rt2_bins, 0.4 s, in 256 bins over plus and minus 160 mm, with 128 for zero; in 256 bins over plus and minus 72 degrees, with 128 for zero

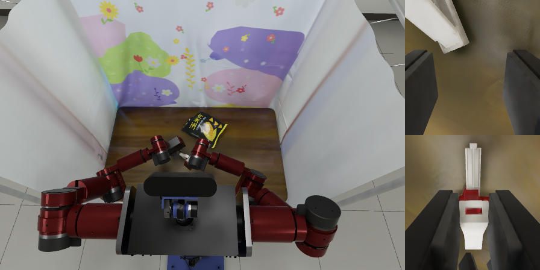R 355 -5 103, 11 14 -98, -80 60 0, 15. L 423 107 48, 20 -21 -96, -44 85 -28, 37. Camera -89 -49 1257, 46 1 -89, 2 -100 0

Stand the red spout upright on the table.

0 128 128 128 128 128 128 255 102 127 126 140 96 79 139
